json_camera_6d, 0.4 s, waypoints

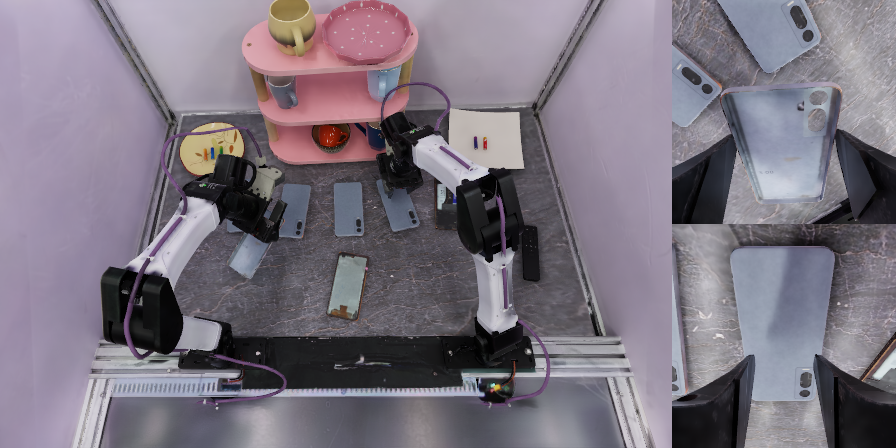R 165 -91 1091, -3 18 98, 97 -21 7, 47. L -179 7 986, 36 11 93, 81 45 -37, 80. Camera 989, -4 -46 -89
{"right": {"position": [0.165, -0.091, 1.091], "rotation": [-0.223, -0.960, 0.172, 0.974, -0.214, 0.071], "gripper": 0.047}, "left": {"position": [-0.179, 0.007, 0.986], "rotation": [0.459, -0.886, -0.069, 0.813, 0.450, -0.369], "gripper": 0.080}}

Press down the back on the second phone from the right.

{"right": {"position": [0.167, -0.072, 1.111], "rotation": [-0.222, -0.957, 0.189, 0.975, -0.212, 0.069], "gripper": 0.047}, "left": {"position": [-0.132, -0.046, 0.973], "rotation": [0.568, -0.696, -0.439, 0.588, 0.717, -0.375], "gripper": 0.067}}
